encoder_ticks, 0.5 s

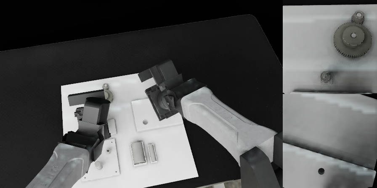R joints 15 116 84 -32 2 -1, 426 -140 34, 42 8 -91, 26 -96 4, 30. L joints -27 112 71 -12 -18 -19, 421 82 28, 64 2 -77, -2 -100 -4, 28. Camera 145 -1 763, 44 -10 -89, -22 -98 0
2221,3372,3003,1679,2071,2038,30,1742,3325,2851,1913,1844,1832,28

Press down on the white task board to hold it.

2239,3250,2926,1715,2060,2057,30,1742,3194,2828,1914,1862,1839,28
